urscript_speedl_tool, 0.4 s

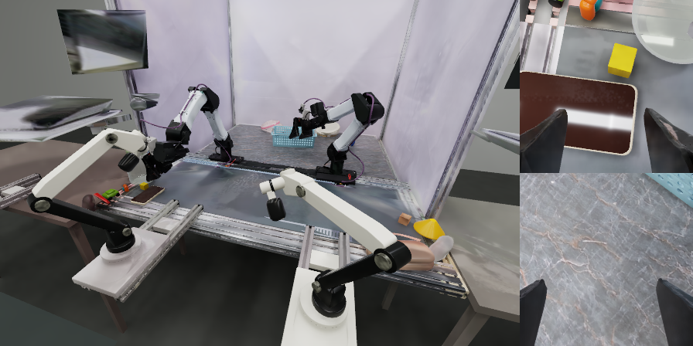R 210 435 1300, -63 47 62, 76 24 60, 84. L -462 463 872, -87 47 15, 17 -1 99, 56. Camera 550, 0 46 89, 100 0 0

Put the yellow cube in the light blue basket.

speedl(in_tool([0.000, 0.000, 0.000, 0.00, 0.00, 0.00]), a=5) # right
rq_move(0) # right
speedl(in_tool([-0.014, 0.009, 0.022, -0.03, 0.01, -0.10]), a=5) # left
rq_move(86) # left
